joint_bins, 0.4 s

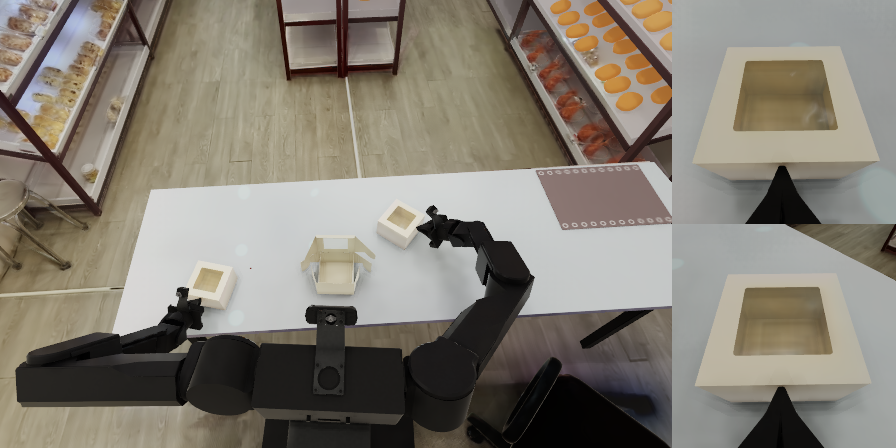R joints -65 37 92 -37 -59 48 -7, 600 -267 78, 47 68 -56, 83 -56 0, 0. L joints -16 -84 -40 107 77 16 18, 307 440 73, 82 -13 -55, -15 -99 0, 0. Camera -176 -31 1240, 56 4 -83, 4 -100 -2

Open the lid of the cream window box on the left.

127 128 128 127 127 128 130 0 128 126 129 130 130 129 127 0
